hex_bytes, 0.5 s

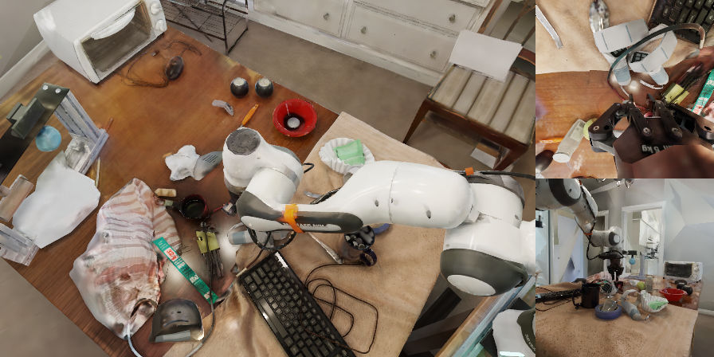R -73 968 418, -6 100 2, -62 -2 -79, 34. Camera 1046, 0 89 46, 100 0 0

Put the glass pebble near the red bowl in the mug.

7FE80582C8008008009D1
